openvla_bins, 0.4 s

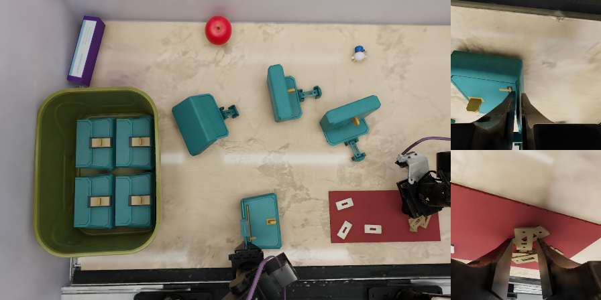R 513 157 861, -4 14 99, 93 -35 9, 32. L 54 247 785, 4 4 100, -100 9 4, 3. Camera 870, 4 -12 -99

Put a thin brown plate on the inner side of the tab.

128 128 128 128 129 127 0 128 128 128 128 128 128 0
